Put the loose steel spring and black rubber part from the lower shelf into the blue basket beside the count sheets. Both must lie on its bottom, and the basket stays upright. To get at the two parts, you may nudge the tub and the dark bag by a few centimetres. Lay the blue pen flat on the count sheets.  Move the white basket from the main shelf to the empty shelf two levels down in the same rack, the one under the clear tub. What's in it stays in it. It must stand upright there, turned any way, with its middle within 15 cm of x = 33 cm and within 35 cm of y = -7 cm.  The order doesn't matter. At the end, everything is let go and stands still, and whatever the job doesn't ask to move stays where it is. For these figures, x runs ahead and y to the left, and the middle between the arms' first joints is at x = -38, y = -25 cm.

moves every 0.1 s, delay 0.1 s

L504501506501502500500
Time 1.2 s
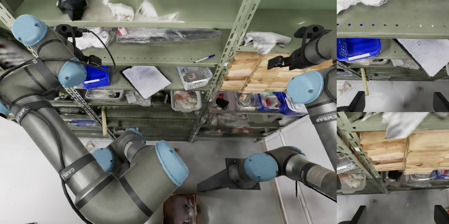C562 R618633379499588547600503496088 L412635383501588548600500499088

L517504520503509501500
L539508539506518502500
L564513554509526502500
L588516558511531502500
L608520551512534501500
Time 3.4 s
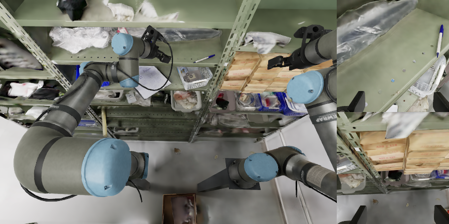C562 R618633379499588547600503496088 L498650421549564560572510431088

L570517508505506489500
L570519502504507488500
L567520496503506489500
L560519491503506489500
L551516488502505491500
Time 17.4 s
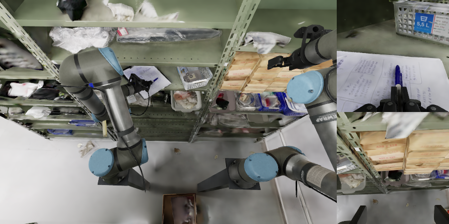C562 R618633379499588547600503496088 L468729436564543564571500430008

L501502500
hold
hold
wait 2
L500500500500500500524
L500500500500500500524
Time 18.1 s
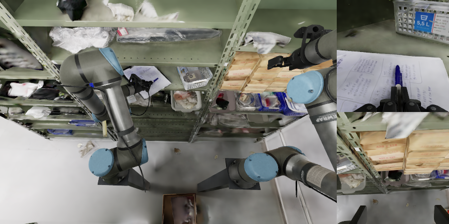C562 R618633379499588547600503496088 L469730436563543564571500430008

L500500500500500500524
L500500500500500500513
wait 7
L498495498
L495490496
L495489496
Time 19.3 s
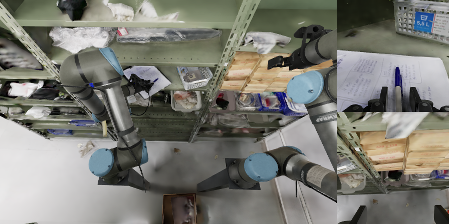C562 R618633379499588547600503496088 L468729436563543564571500430032

L495488496
L495487495
L495488495
L497493498
L499498500
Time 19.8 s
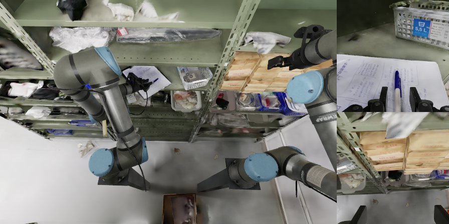C562 R618633379499588547600503496088 L466724434563543564571500430032

hold
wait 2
L512501495501502501500
L543504479503506504500
L581508455506512507500
L604509433508517509500
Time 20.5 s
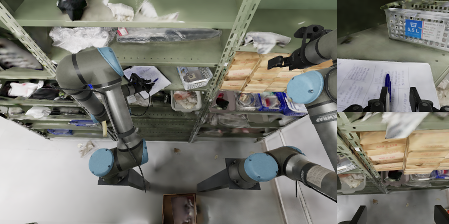C562 R618633379499588547600503496088 L475725430565543562568504427032

L604507421510518508500
L587504424509516507500
L557502444507510504500
L525501473503505502500
L506501492
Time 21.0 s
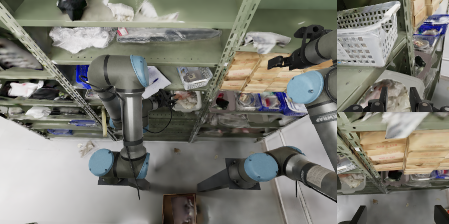C562 R618633379499588547600503496088 L513726402573543552549520415032

hold
hold
hold
L498508504498498500500
L491527516494491501500
L482554531490482502500
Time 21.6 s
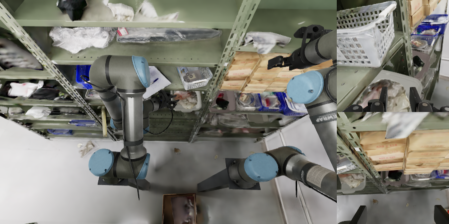C562 R618633379499588547600503496088 L514728402573544553550519415032

L473579541486474502500
L465596542485469501500
L458603536486465500500
L455602525488465499500
L457591513491467499500
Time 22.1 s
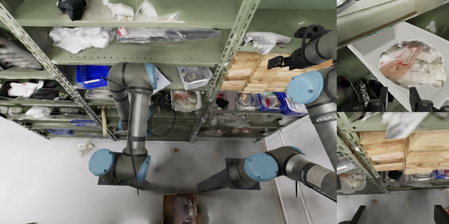C562 R618633379499588547600503496088 L499766418545557568581505442032

L464572504494474499500
L476546499497483499500
L489521499499492499500
L497506500
hold
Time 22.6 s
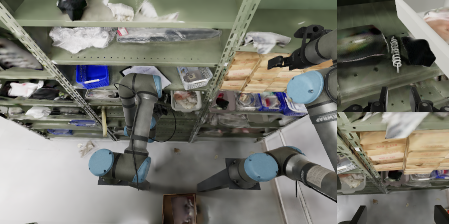C562 R618633379499588547600503496088 L486790420524562575595500470032

hold
hold
L502502505499500500493
L504504510499501501493
L505504513499501501493
L504503513
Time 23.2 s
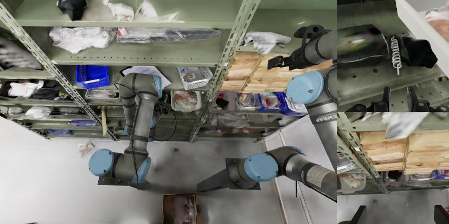C562 R618633379499588547600503496088 L487791422524563574595500469025

L504503513499500500500
L504503513
L504502510
L503502509
L503502508499500500500
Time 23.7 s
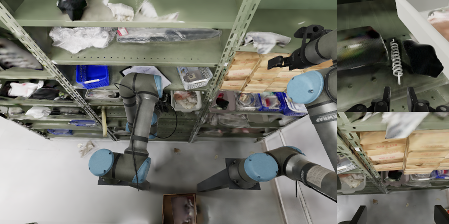C562 R618633379499588547600503496088 L489793427524563573595500469025

L503502509
L504502508
L503501508
L502500505
L501501504
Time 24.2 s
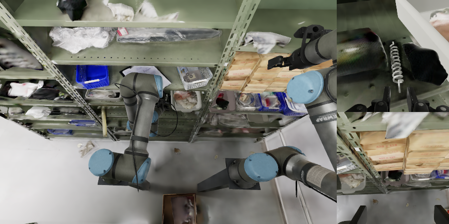C562 R618633379499588547600503496088 L490794430524564573595500469025

L502501504
L502501506
L502501504
L502501504
L502501504
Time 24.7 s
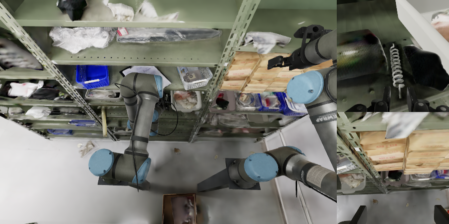C562 R618633379499588547600503496088 L490794432524564573595500469025

L502501504499500501500
L501501503
L501500503
L501499503
L502500503
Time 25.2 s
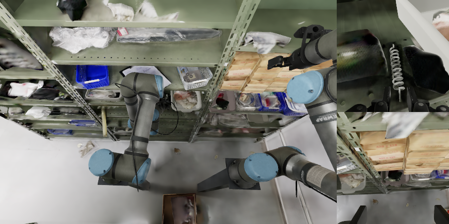C562 R618633379499588547600503496088 L491795434523565572595500469025

L502500503
L502500504
L501500503
L501500503
L501500503
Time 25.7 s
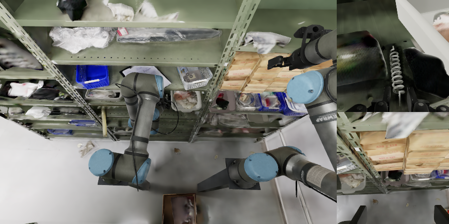C562 R618633379499588547600503496088 L491795435523565572595500469025

L501500503
L502500503
L501500502
hold
hold
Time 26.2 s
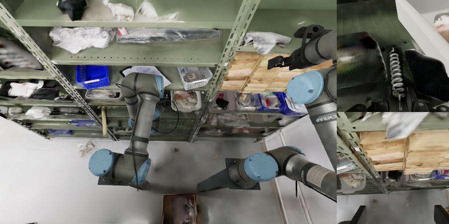C562 R618633379499588547600503496088 L492795436523565572595500469025

hold
hold
L500500500500500500475
L500499500500500500475
L500499500500500500476
L500500500500500500485
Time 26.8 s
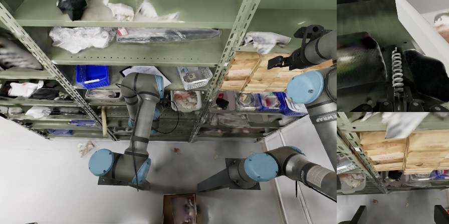C562 R618633379499588547600503496088 L492795436523565572595500469016

L500500500500500500485
L500500500500500500485
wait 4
L499496498
L499491496
L498487494
L498487494
L498487494
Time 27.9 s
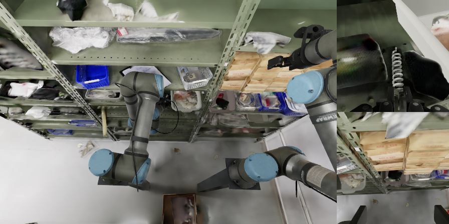C562 R618633379499588547600503496088 L491792434523565572595500469015

L498487494
L499491497
L500496499
hold
hold
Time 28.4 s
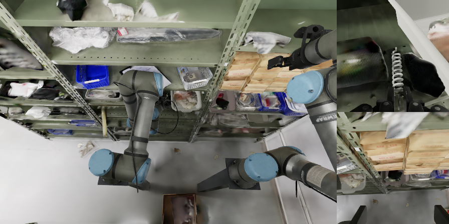C562 R618633379499588547600503496088 L490789433523565572595500469015

L499498498501501501490
L496496493501503505490
L491492484502505510490
L485488477503508516490
L480483469504510521490
L476479463503512525490
L473475458503513528490
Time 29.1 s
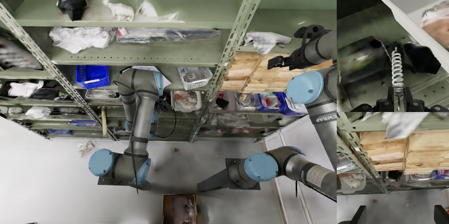C562 R618633379499588547600503496088 L485784423517567572589522459015

L472472456502515530490
L470470454501516531490
L470469454500516530490
L470468455499515529490
L472469458498514527490
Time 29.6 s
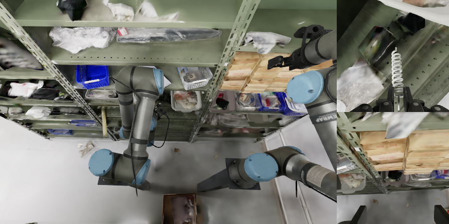C562 R618633379499588547600503496088 L472772403501571571558557442015

L475470462498513525490
L479474468498511521490
L484480476498508516490
L490487485499505509490
L496494493500502504490
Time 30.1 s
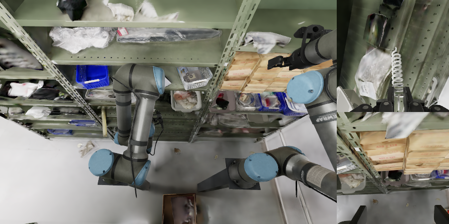C562 R618633379499588547600503496088 L462760388489572568526569432015

L499498498
hold
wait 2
L499500501
L495497505500501501490
L490493510500502503490
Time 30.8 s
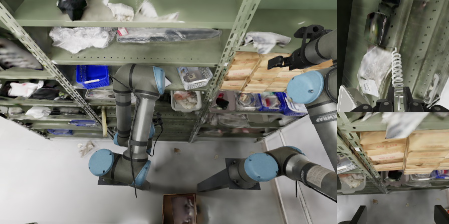C562 R618633379499588547600503496088 L461759387488572569523569432015

L484489515500503505490
L478486518500504506490
L472482521500504507490
L466478523500505509490
L461475524500505511490
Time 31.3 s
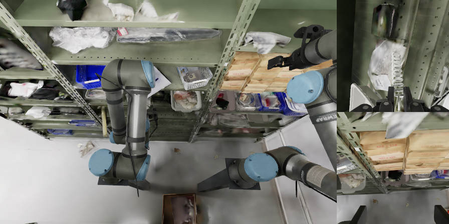C562 R618633379499588547600503496088 L452753394485571569514571431015

L454473524499506512490
L449470523499506513490
L444467521500506514490
L441465518500506516490
L438464514499506517490
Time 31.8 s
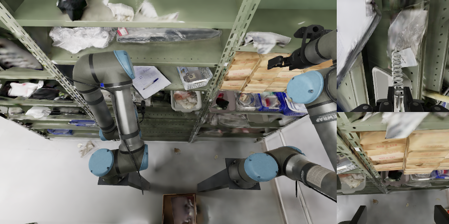C562 R618633379499588547600503496088 L430740404478568570493571430015

L435463510499506518490
L434463505498506518490
L434463500498506518490
L436463496497505518490
L438465491497505519490
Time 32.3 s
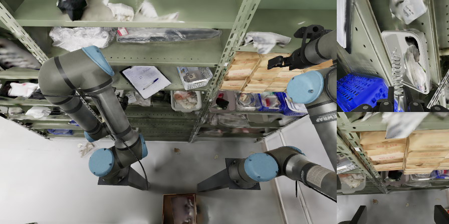C562 R618633379499588547600503496088 L400723407466562571467563429015

L441466488496504519490
L445468485496504518490
L451469484496503516490
L456473483495503515490
L462476483495502514490
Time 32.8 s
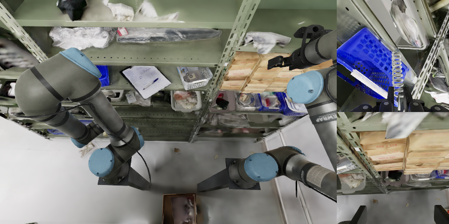C562 R618633379499588547600503496088 L375708400454555569448546428015

L468480484496502512490
L476484486497501510490
L483488490497501507490
L490493494498500504490
L495497497
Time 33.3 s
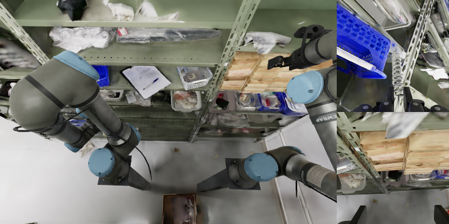C562 R618633379499588547600503496088 L362700394447552567440532427015

hold
hold
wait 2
L501494505501503503490
L501477516505510510490
L504456527509518520490
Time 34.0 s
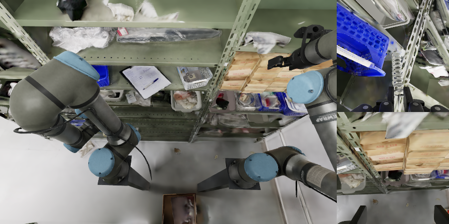C562 R618633379499588547600503496088 L362698395447550569437531429015

L508441532512524528490
L515440529512525533490
L517449521510522531490
L515467512506514522490
L507485505502506510490
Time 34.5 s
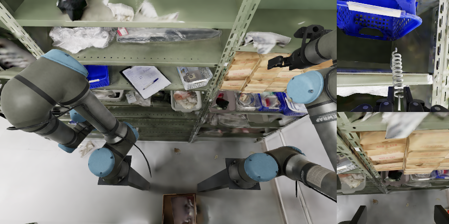C562 R618633379499588547600503496088 L367675406460517590409505458015

L502497501500501503490
hold
hold
hold
hold
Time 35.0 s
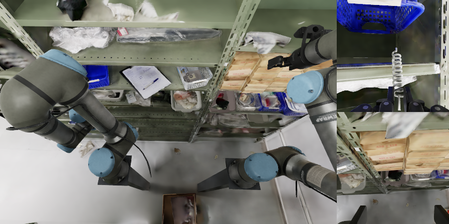C562 R618633379499588547600503496088 L368673407462513591408500461015

L497504505499500499490
L488516519496500496490
L478534538492499492490
L474551556488499490490
L478563567484499490490
L486569571482500491490
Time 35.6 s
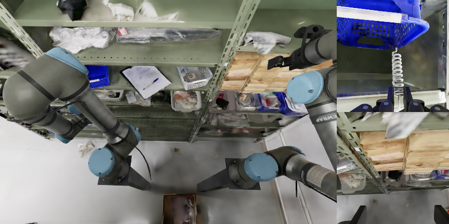C562 R618633379499588547600503496088 L360686421463527589409505460015

L496568566482500493490
L503558554485500496490
L506539535489500498490
L504518516495501499490
L501505504
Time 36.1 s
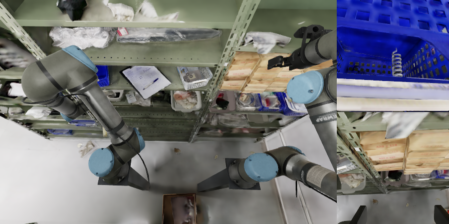C562 R618633379499588547600503496088 L359711445466550580409504459015

hold
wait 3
L500501500
L500502500
L500503500
L500503500
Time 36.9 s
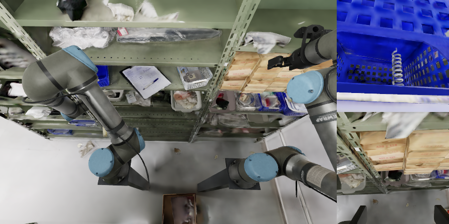C562 R618633379499588547600503496088 L359712446467550580409504459015

L500503500
L500502500
hold
hold
hold
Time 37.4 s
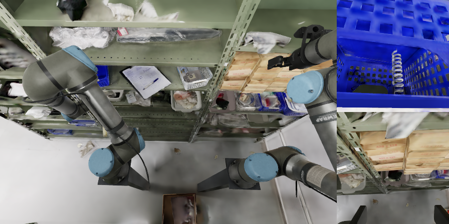C562 R618633379499588547600503496088 L359713446467550580409504459015

hold
L500500500500500501520
L500500500500500501520
L500500500500499500520
L500501500500500500511
hold
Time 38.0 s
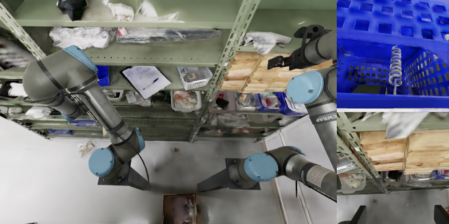C562 R618633379499588547600503496088 L359713446466550580409503459035

hold
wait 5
L500496500501500500500
L500491500
L500488500502500501500
L501487500503500501500
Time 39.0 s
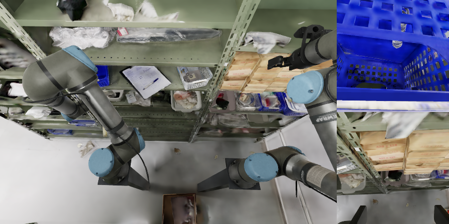C562 R618633379499588547600503496088 L358712446466549580409503459035

L501492500
L501496500
hold
hold
L510494493501498498500
L533481476505495493500
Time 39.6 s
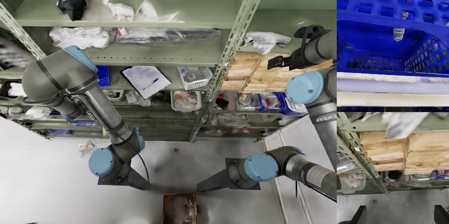C562 R618633379499588547600503496088 L359709446466547581409504459035

L561467454510491488500
L577459437513489484500
L574462434513490485500
L552473450510493489500
L524488475505497495500
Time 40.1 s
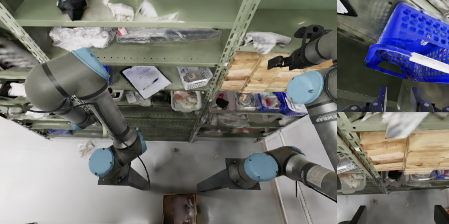C562 R618633379499588547600503496088 L386695424463540584418528450035

L506497494
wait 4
L502504501500500498500
L507512503501500494500
L514525506501499489500
L523538508502499483500
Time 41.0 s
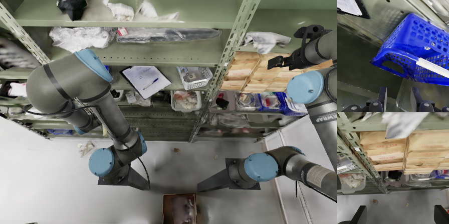C562 R618633379499588547600503496088 L391695421464540584421535450035

L530550508502498479500
L537559505502498474500
L544566502501497472500
L548569497500497470500
L552571492499496470500
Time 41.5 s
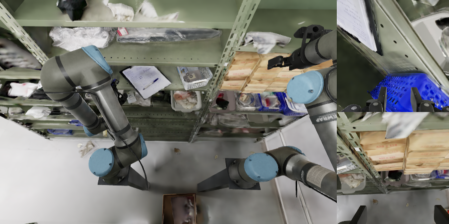C562 R618633379499588547600503496088 L407720424477548585441562449035

L552569486497495470500
L552566481496495471500
L548560477496495473500
L543553476496495476500
L536543477496495481500
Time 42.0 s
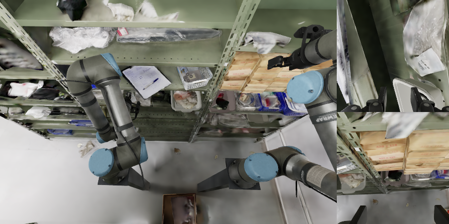C562 R618633379499588547600503496088 L430749417495557582478579443035

L527532481496496486500
L517520488498497491500
L507509495499499496500
L502502499
hold
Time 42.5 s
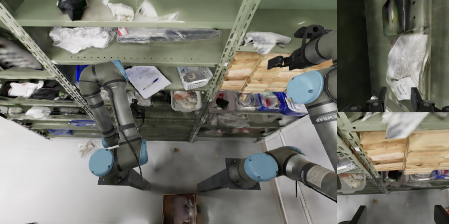C562 R618633379499588547600503496088 L439760411501560580494580440035

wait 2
L501501500500499499500
L504502502500499497500
L508505504501498494500
L512508506501497491500
L517511508502495487500
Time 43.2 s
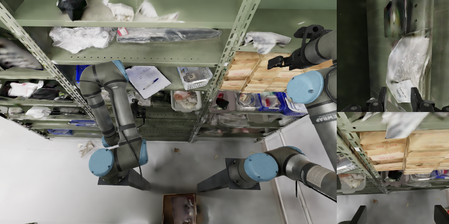C562 R618633379499588547600503496088 L441761412503560580499580440035

L520512509501495485500
L524515510501494482500
L527516510501494480500
L531519510501493478500
L533519510500493477500
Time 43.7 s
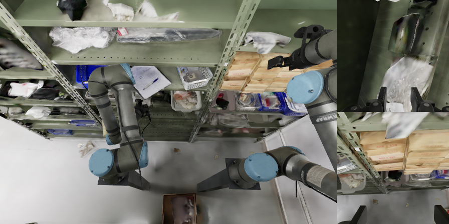C562 R618633379499588547600503496088 L450767416510556582526578444035

L535519509499493475500
L537520508498493474500
L538521506498493473500
L539521505497494474500
L539520503497494474500
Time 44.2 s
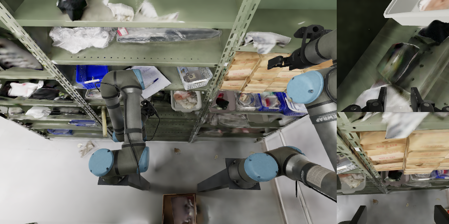C562 R618633379499588547600503496088 L466775421522550584560561448035

L539520502496495474500
L538520500495495475500
L536519499494496476500
L534517497494496478500
L531516496494497480500
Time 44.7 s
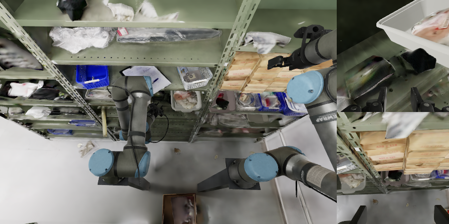C562 R618633379499588547600503496088 L483784422534544583582529451035

L528514495495497482500
L524512495495498485500
L519510496496498487500
L514508497496499491500
L509506498498499494500
